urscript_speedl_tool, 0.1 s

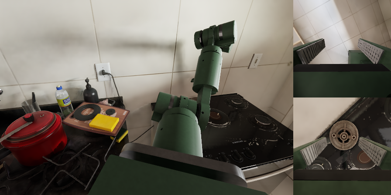R 396 496 888, 8 99 15, 89 0 -46, 83. L -489 592 -376, -27 96 7, 24 -1 97, 85. Base. Head -76 31. Camera 595, 0 53 85, 100 -1 0

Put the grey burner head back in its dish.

speedl(in_tool([-0.002, 0.021, 0.176, 0.01, 0.02, 0.08]), a=5) # right
rq_move(0) # right
speedl(in_tool([0.000, 0.000, 0.000, 0.00, 0.00, 0.00]), a=5) # left
rq_move(0) # left
set_base([0.000, 0.000, -0.01])
set_head([0.00, 0.00])
